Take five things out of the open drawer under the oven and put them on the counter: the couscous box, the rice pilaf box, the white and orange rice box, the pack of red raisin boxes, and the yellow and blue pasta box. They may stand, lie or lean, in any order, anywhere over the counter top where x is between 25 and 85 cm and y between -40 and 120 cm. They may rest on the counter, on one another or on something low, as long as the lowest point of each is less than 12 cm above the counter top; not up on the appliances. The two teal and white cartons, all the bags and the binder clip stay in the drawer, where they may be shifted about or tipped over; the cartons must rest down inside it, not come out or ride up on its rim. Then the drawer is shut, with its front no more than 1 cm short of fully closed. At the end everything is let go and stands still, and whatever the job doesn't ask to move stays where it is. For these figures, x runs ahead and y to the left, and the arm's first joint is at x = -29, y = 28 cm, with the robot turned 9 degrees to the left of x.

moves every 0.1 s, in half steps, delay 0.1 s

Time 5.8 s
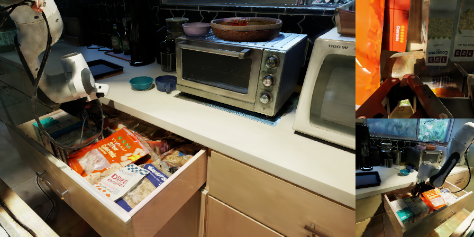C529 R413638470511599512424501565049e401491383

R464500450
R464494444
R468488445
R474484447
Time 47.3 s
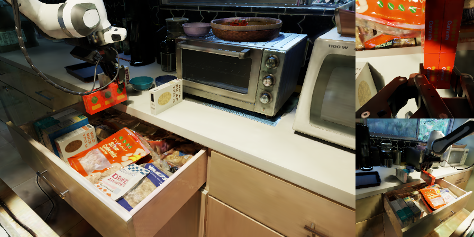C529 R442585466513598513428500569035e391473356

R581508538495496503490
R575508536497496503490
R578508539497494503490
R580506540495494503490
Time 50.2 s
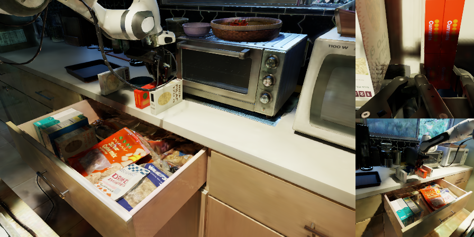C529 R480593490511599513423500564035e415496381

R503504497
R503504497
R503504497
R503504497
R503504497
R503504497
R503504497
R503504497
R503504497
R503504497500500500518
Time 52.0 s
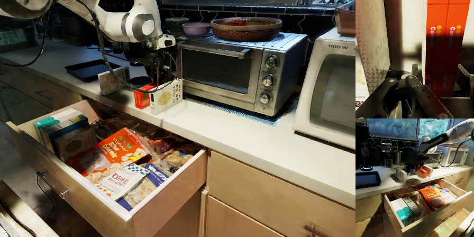C529 R480596489510599511423501564053e415497382

R501486502
R495454494
R489422488
R461406483502500501500
R434400475
R405422475
R380448476499502504500
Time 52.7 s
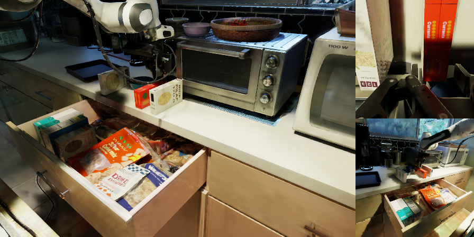C529 R478586489511599511423502563053e412493380

R374470476496504505500
R370480475496504505500
R373482472499506504500
R384480471499506504500
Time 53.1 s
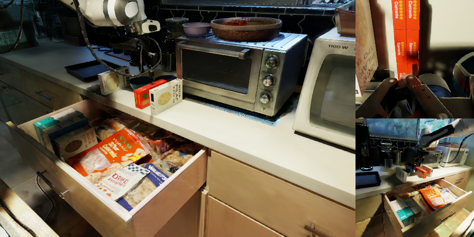C529 R464582488510599510422501563053e406487376

R384478471
R383476472
R387478472
R385478473500506500505
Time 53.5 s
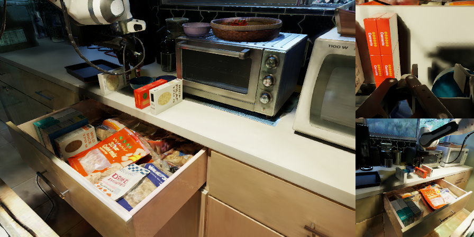C529 R450581487508599509422501563053e401483373

R385478473500506500505
R391478475
R391486473
R389492472
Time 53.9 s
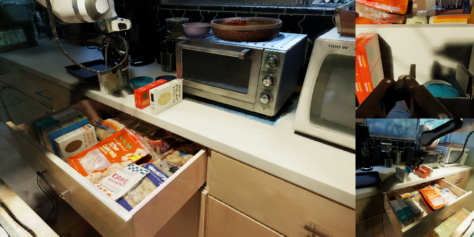C529 R436579486507599508423500564059e396480370

R396498472500504500500
R403516476
R410534480
R420542483502506499500
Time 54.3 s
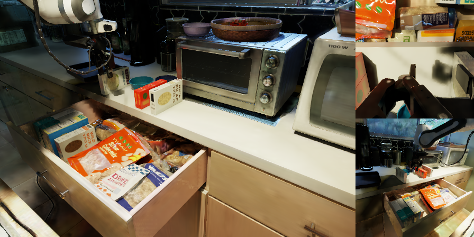C529 R422581485506600506423500564059e393478369

R431556486503506497500
R442568492503504497500
R453572497
R456582500502504499500
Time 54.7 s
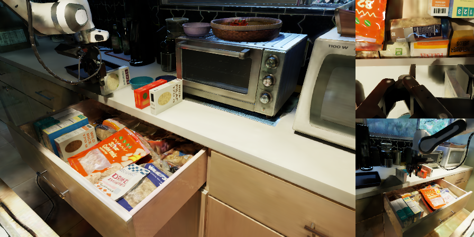C529 R414590483505600505424501565059e391479370

R460586503
R461580505
R461576505
R463564506502504499500
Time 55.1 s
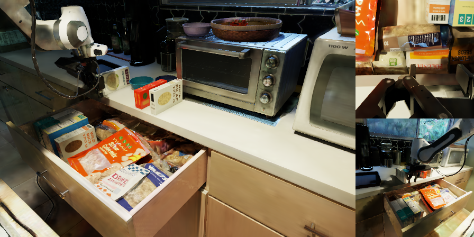C529 R410603483505600504424501565059e393482375

R465554505
R470542504
R476530505
R480522505505504497505
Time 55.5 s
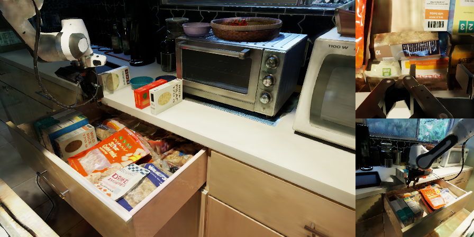C529 R406613484504600503424501565059e394485379

R480516503505504497505
R482514503
R480512503
R480514503
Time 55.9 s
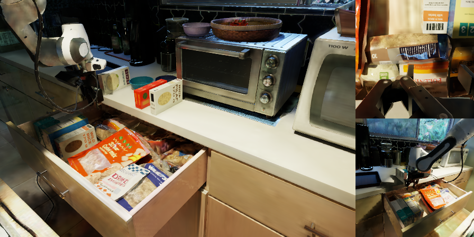C529 R406616484504600503425501566064e394487381

R480514503
R480510503
R482504503
R485498502
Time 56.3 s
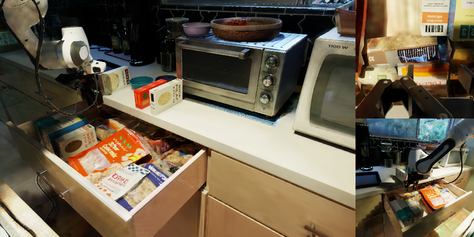C529 R405619484504600503425501566064e394488383

R487494502
R487494502
R487494502
R485494500
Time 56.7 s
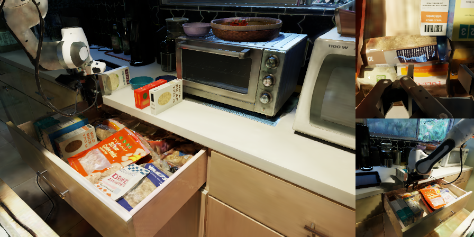C529 R404619485505600504425501566064e394488383

R490496497
R495494494
R500494494
R502492492
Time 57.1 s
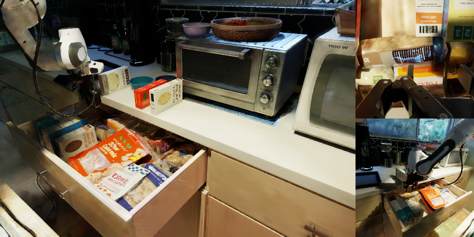C529 R403620485505600505425500567064e394488383

R502492494
R502494494
R503498497
hold
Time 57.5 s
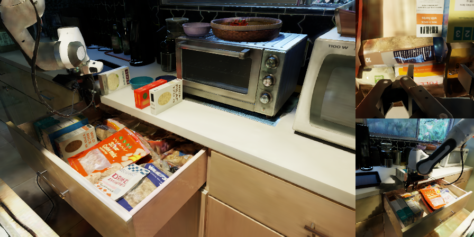C529 R403619484505600505425501567064e393487382

hold
hold
hold
hold
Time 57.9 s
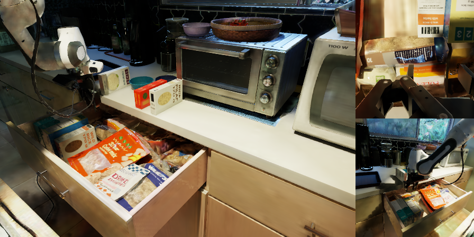C529 R403619484506600505426501567064e394487382

hold
R498522506499498502500
R500542508
R502564509
R502578509497498503500
R502580509
R501574511
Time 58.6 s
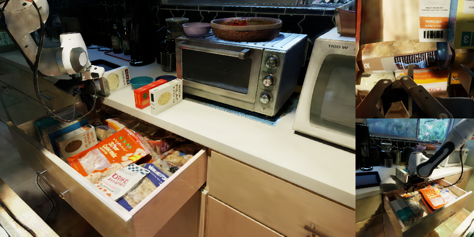C529 R403625483505600504425501566064e395490385

R502562515
R503554518
R503548520
R503544520
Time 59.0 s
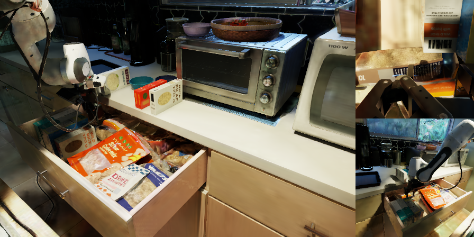C529 R403634482504600503425500566064e396493388

R501540519
R499538518
R491528510
R485520502
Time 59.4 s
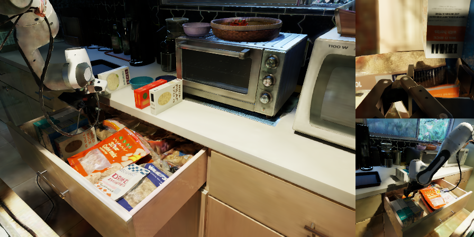C529 R403638482503600504425500566064e397496390

R476514489
R469512477
R464510465
R459506453
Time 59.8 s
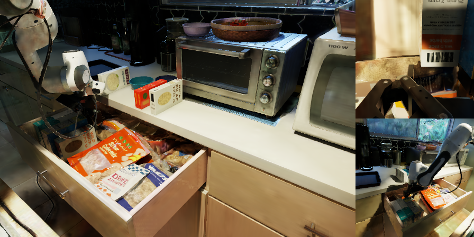C529 R400640481503600504425499566064e396496391

R462502452
R465498455
R474496461
R480496469
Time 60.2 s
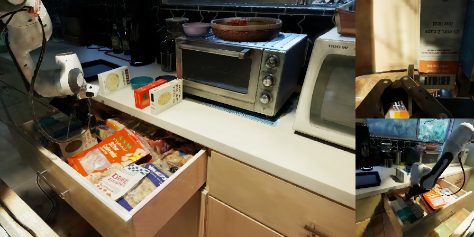C529 R395641476503600504425499566064e394494389

R496496486
R508496502
R509498505499500498460
R507498506499500498460
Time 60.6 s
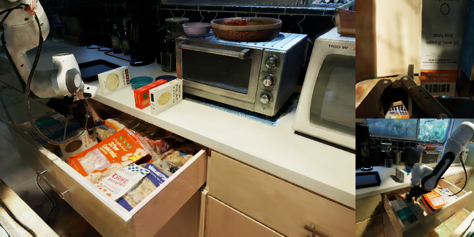C529 R394641474503600504425500566063e393493388

R505498506499500498460
R504498507499500498460
R504498507499500498460
R502498507499500498460
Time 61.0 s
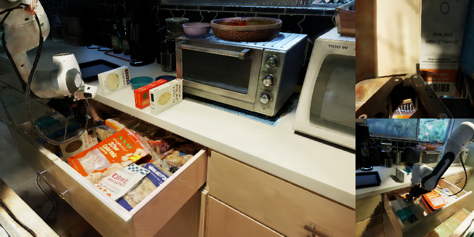C529 R395641473503600504425500566044e393493388

R502498507499500498460
R502498507
R503498505
hold
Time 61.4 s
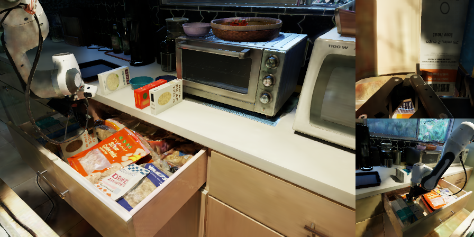C529 R395641474504600504425500566044e393493389

hold
R501478496
R504454495
R504416493
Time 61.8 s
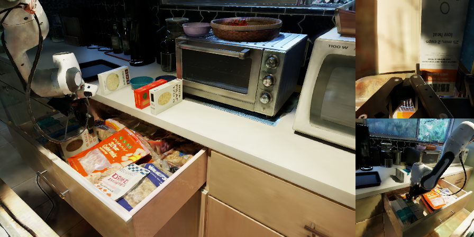C529 R395640474505600504425501566044e393492388

R503382488
R498360485
R495350480
R495356474500498506490
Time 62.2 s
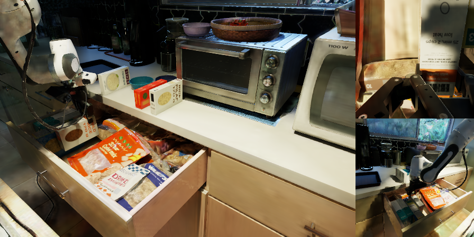C529 R397625476507600503426503567044e391486381

R494364469500496506490
R495410467500496506490
R492452471500496506490
R491486473500496506490
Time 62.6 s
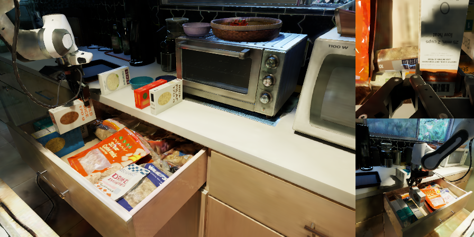C529 R398606476507600504426503568044e388479371

R490504476500496508490
R491506481500496508490
R492502485500496506490
R495498490503496505490
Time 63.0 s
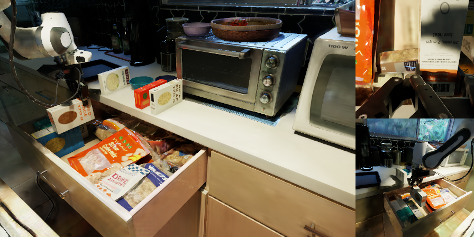C529 R397606473506600503426503567044e388478370

R495496494
R496494499
R498496501
hold
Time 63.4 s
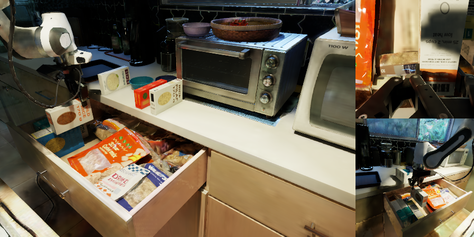C529 R396606472504600503425501566044e388477368

hold
hold
hold
hold
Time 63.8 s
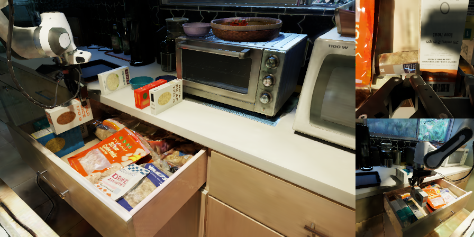C529 R396605472504600504425500566044e388477368

R523476498
R547450497
R571422493
R587402488
R593394487496498499490
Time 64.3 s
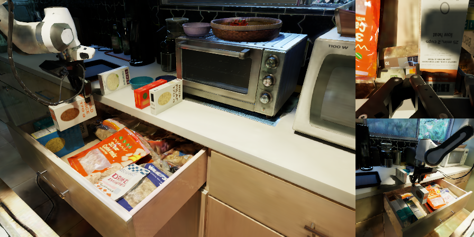C529 R403600472504600506425499566044e388476365

R595396490494498500490
R593416496494498500490
R591438501494498500490
R579458506496498501490
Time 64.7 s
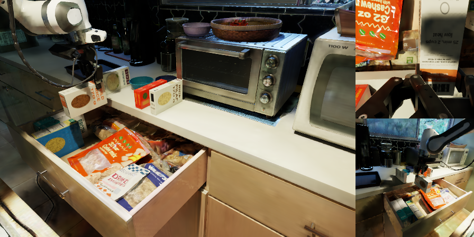C529 R417585471505600506425499566044e388473359

R582476513495498503490
R586488519493498502490
R585496522493498502490
R589506530493498502490
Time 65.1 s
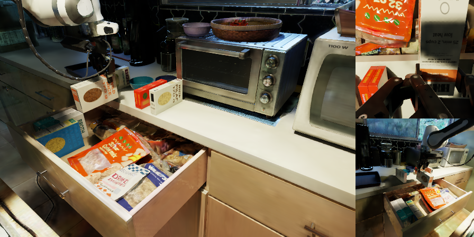C529 R429580471505600507424500565044e390473359

R594512535493498502490
R589514536493498502490
R589516544493498502490
R589516553493500502490
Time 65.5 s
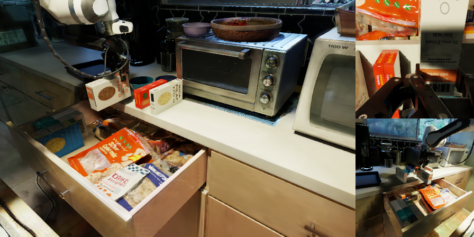C529 R442580473505600507423500564044e395476363

R583516557493500502490
R580516569493498502490
R578518577493498502490
R573518577493498502490
